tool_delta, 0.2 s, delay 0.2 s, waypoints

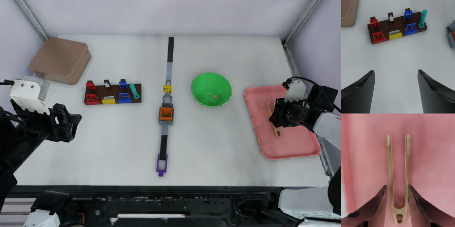R 412 675 323, -5 79 61, 100 -1 10, 26. L -266 466 229, 18 42 89, 98 0 -20, 61. Camera 715, 1 90 44, 100 -2 0

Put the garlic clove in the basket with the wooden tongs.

R493498509500499501498 L500500500500500500501
